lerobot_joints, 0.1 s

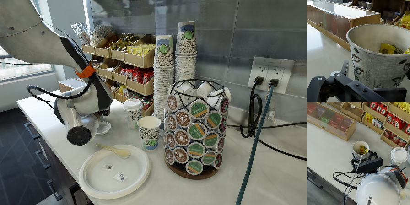R joints -9 32 2 -125 137 120 13, 678 50 60, 84 49 -22, 51 -86 0, 88. Camera 52 -484 447, 85 31 -42, 33 -94 -2
{"j1.pos": -8.8, "j2.pos": 32.3, "j3.pos": 1.8, "j4.pos": -125.3, "j5.pos": 136.9, "j6.pos": 119.8, "j7.pos": 13.2, "grip.pos": 100}

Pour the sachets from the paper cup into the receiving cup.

{"j1.pos": -8.8, "j2.pos": 32.3, "j3.pos": 1.8, "j4.pos": -125.3, "j5.pos": 136.9, "j6.pos": 119.7, "j7.pos": 13.2, "grip.pos": 89}
